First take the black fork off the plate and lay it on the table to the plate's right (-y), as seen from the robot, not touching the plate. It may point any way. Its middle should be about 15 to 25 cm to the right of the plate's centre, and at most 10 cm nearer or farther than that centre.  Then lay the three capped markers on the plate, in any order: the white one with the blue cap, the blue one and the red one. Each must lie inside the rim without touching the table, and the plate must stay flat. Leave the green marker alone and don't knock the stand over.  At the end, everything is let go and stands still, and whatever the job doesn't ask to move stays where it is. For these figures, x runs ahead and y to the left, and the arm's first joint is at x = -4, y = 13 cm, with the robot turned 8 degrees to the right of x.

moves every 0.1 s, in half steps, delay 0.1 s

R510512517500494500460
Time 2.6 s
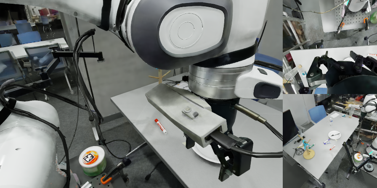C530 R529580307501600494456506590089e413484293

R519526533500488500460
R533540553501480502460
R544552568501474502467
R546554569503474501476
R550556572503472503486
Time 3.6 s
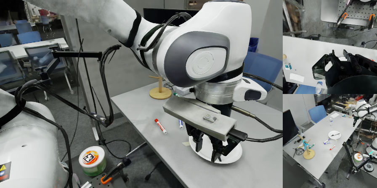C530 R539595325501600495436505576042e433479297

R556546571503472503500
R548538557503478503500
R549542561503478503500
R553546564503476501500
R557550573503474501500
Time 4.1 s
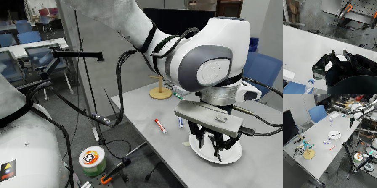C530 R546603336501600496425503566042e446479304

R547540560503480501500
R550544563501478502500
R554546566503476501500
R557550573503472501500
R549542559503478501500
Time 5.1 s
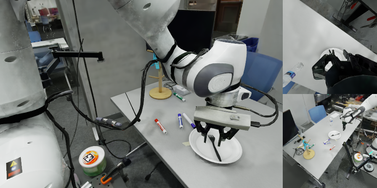C530 R558619357500600497409501542042e469485321

R553548568503476501500
R558552575504474500500
R550544563504478500500
R550546563504478500500
R549544559504480500500
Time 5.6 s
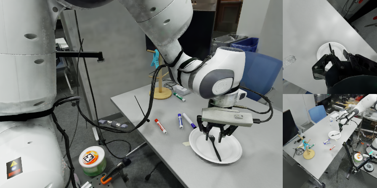C530 R564626367499600498405500530042e477490328

R548540557504480500500
R546536554504482500500
R539528542504486498500
R536524536504488498500
R531520530504490500500
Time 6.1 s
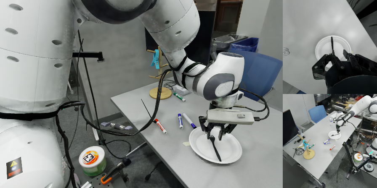C530 R569633375499600498402500520042e484496333

R528516529504492500500
R527514525504492500500
R524514524504492500500
R523512522504494500500
R521512523504494500500
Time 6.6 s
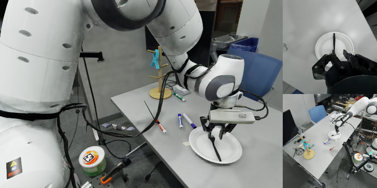C530 R572635378499600498401500515042e487499335

R520510520504494500500
R518508516504496500500
R514504511
R513502509
R512500508
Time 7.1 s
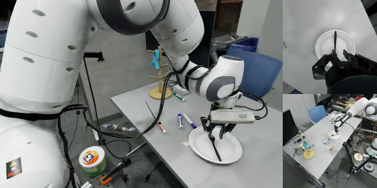C530 R573637380499600498401500513042e489501336

R512500508
R510500507
R507502506
R503502503
hold
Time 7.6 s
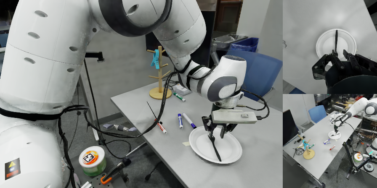C530 R574637381499600500401499512042e490501336

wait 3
R501510487
R501522473
R500544471
R499558474
R496562482
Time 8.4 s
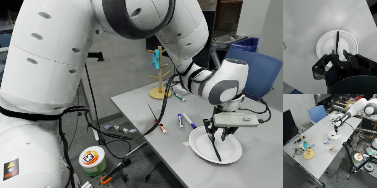C530 R575641378499600500401499513042e492503336

R493552490500498500500
R494542496
R495530498
R497524499
R500520500
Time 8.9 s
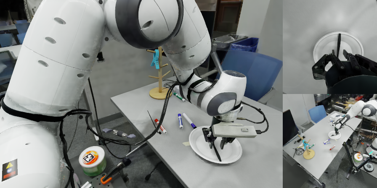C530 R575649377499600500401499512042e495507337

R500520500
R500520500
R501518502
R503516501
R503512501
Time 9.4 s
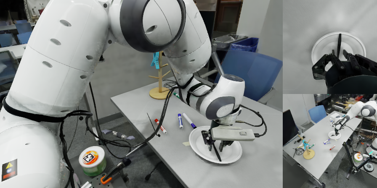C530 R574653376499600500401499512042e496509338

R503506501
R503502501
hold
hold
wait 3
R500502500500500500460
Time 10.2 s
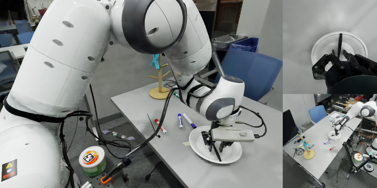C530 R575654377499600500401499512042e497509338

R500502500500500500460
R500502500500500500461
R500500500500500500471
R500500500500500500481
R500500500500500500491
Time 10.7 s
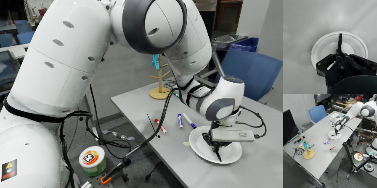C530 R575654377499600500401499512009e497509338

R500500500500500500491
R500500500500500500491
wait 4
R500478500
R502458499
R518436481
R532418459
R545426438
R551440424
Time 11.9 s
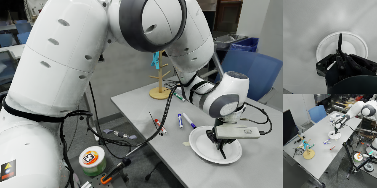C530 R579648375501600501401501512009e496508336

R551458422
R551476424495500504491
R551486429496500506491
R554492434496498506491
R558502434496498506491
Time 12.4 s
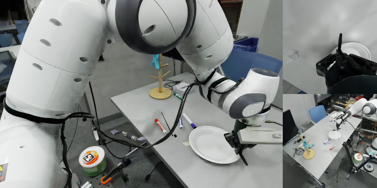C530 R592641360502600502401501512009e499507329

R563508434496498506491
R563512436496500506491
R557524441
R550532451
R541536460
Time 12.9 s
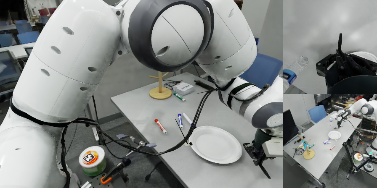C530 R604644348501600501401501512009e505513325

R533534470
R520532482
R511528491
R505524496
R502520499
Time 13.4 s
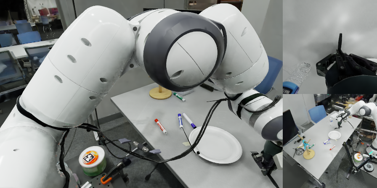C530 R608650344501600501401501512009e509519324

R501516497
R501516497
R501510497
R503508497
R503508497
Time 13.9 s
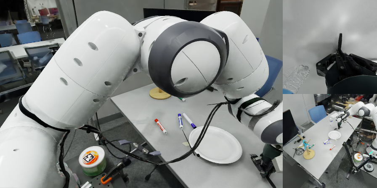C530 R608653344500600501401500512009e511521324

R501506497
hold
hold
hold
R502496499
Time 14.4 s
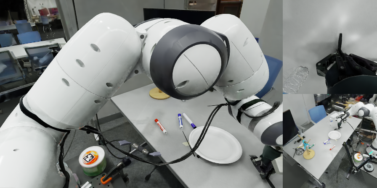C530 R608655344500600501401499512009e511522324

hold
hold
hold
R497500497
hold
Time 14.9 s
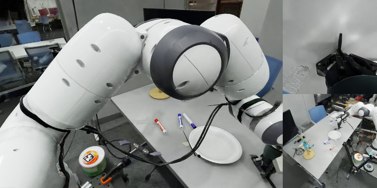C530 R608654344499600501401499512009e511522324

hold
hold
hold
hold
hold
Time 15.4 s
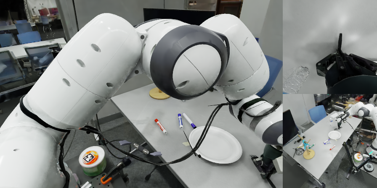C530 R608654344499600500401499512009e511523324

hold
hold
hold
R500500500500500500527
R500500500500500500527
R500500500500500500526
